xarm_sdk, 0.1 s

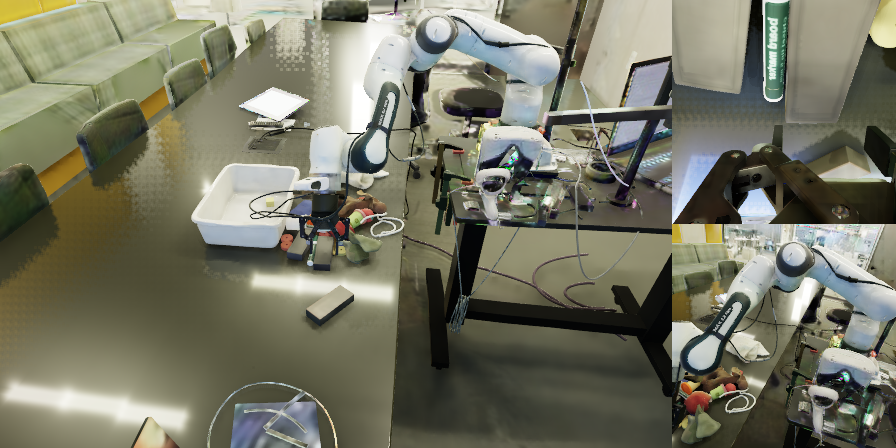R 557 485 55, -6 51 -86, -100 -9 1, 68. Camera 386 1437 833, 12 -81 -58, -99 -14 0
arm.set_servo_cartesian([556.9, 484.7, 55.5, 179.3, 30.8, -85.0])
arm.set_gripper_position(664)

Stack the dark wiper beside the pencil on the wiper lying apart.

arm.set_servo_cartesian([566.2, 501.7, 23.1, 180.0, 31.0, -85.3])
arm.set_gripper_position(671)
